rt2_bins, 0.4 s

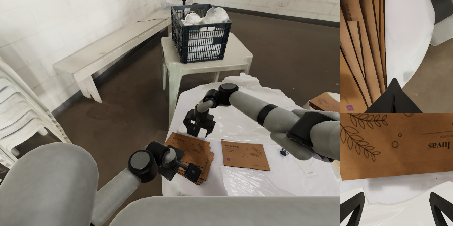R 526 -58 35, -11 5 -99, 42 91 0, 80. L 343 53 35, 5 -15 -99, -85 52 -12, 0. Base. Camera 65 58 630, 70 1 -72, 0 -100 -1

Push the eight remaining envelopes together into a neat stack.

0 128 129 128 128 127 129 25 127 126 127 127 128 128 255 128 128 128
